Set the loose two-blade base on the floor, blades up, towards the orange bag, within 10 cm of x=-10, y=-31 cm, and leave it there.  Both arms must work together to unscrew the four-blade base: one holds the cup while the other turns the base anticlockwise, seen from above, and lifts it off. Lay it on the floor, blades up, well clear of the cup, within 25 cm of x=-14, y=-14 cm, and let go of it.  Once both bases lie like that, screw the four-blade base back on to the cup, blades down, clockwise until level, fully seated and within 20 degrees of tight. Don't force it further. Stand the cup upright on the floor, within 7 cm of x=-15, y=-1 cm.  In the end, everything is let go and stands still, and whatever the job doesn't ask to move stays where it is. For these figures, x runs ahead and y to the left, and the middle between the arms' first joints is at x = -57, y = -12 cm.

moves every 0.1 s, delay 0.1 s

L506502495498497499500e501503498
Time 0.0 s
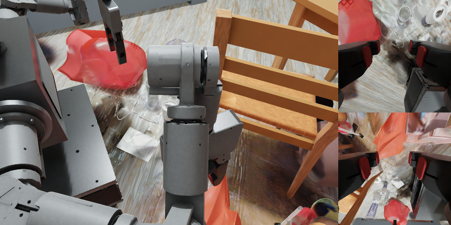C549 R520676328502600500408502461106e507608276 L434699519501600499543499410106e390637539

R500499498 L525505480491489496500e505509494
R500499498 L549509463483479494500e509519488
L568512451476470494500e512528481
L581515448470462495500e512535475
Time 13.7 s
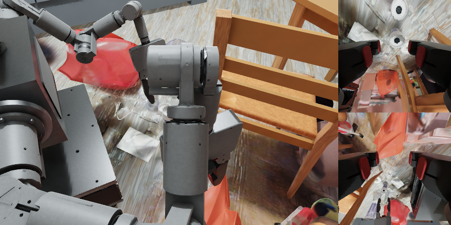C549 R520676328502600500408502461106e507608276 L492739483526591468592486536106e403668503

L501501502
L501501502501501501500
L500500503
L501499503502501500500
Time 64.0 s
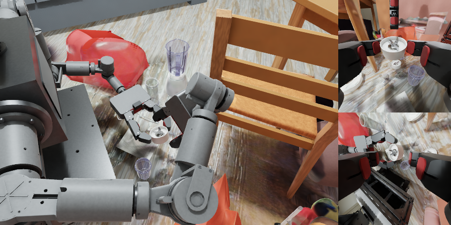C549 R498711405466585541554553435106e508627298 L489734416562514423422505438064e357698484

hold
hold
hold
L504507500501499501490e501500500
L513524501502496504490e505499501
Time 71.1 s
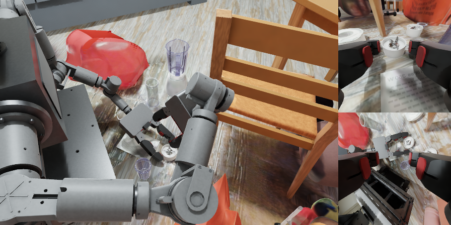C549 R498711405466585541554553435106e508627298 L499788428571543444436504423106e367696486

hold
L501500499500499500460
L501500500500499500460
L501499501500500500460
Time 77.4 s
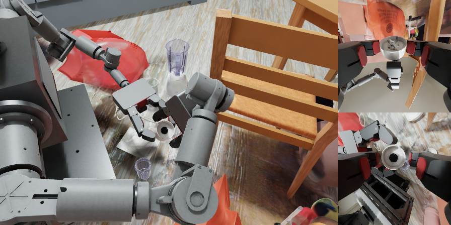C549 R498711405466585541554553435106e508627298 L496716408562513423578493562063e372678524

hold
hold
hold
R500501501500500500460
R500502501500500500460
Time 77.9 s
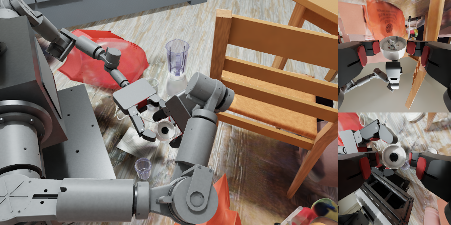C549 R498711406466584541554554435084e508627298 L497716408562513423578493562063e372677524

R499502501500500500460
R499502501500500500460
R500501501500499500460
R500502501500500500460
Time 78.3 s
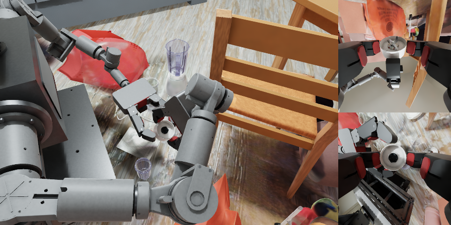C549 R497712405465584541554554435059e508628298 L497714407562512422578492562063e372677524

R499502501500500499460
R499502501
R499502501
R500502502
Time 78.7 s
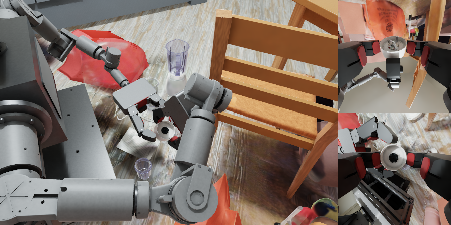C549 R497713406466585541554553435059e507628299 L497715407562512423578492562063e372677524

hold
hold
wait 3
L499500502500500499540
L497500503500500499540
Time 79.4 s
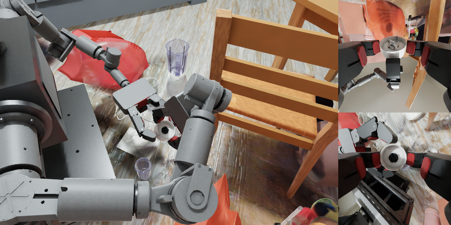C549 R497713406466585541554553435059e507628299 L497715407562512423578492562063e372677524

L496499504500500500540
L496499506500500500510
L497499503500500500518
L498498502500500500507
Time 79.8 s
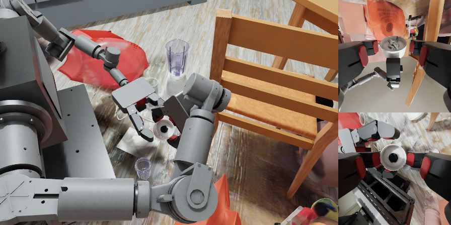C549 R496713407466584541554554435059e507628299 L495715409562512423578493562105e370677525

L497496503e494502500
L495488507e491497507
L492482509
L495488506
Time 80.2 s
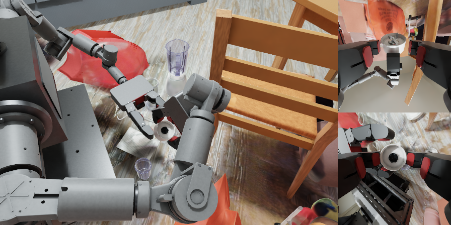C549 R497714406466585541555553435059e507628299 L493710411562512422578493562106e368676527

L499497503
hold
hold
L499508499502501500500e502501498
L496530497505503501500e506505493
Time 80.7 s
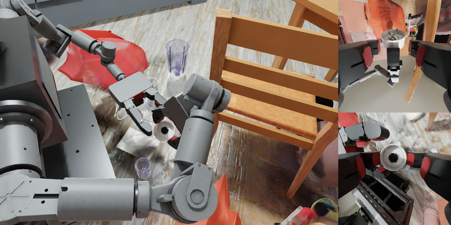C549 R497714406466585541555553435059e507628299 L492710412562513422579492561106e368675528

L490558495508507502500e510509487
L480580493511510504500e514511482
L469592492513512507500e516511480
L459594492513513509500e516511479
